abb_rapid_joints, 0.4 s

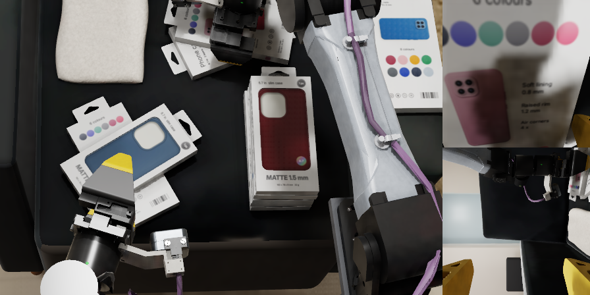R joints 125 188 133 54 57 90, -255 388 220, 37 93 -1, 1 -2 -100, 68. L joints 99 178 122 -31 2 -66, -71 692 33, 2 7 -100, 27 96 8, 93. Camera -276 10 1229, 13 37 -92, 99 -9 10
T_ROB_R: MoveAbsJ [125.5,188.2,133.2,53.8,57.3,90.2], vmax, fine, tool0;
T_ROB_R: g_MoveTo 68.0;
T_ROB_L: MoveAbsJ [99.0,177.7,122.2,-30.8,1.9,-65.5], vmax, fine, tool0;
T_ROB_L: g_MoveTo 93.0;

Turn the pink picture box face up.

T_ROB_R: g_MoveTo 66.8;
T_ROB_L: g_MoveTo 76.1;
